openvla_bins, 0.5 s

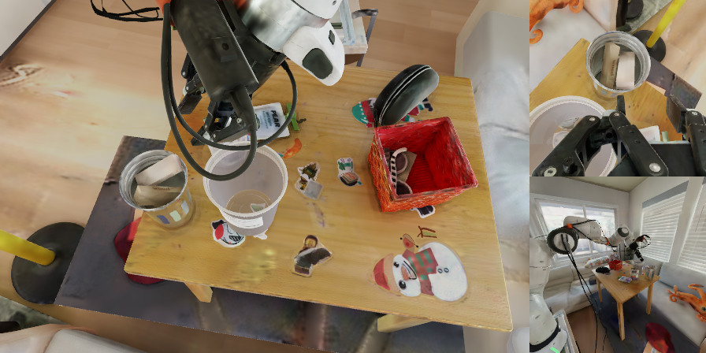R -95 -70 452, -58 50 65, -44 -86 26, 48. Camera 557, -1 -46 -89

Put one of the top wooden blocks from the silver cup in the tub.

116 134 124 133 133 132 135
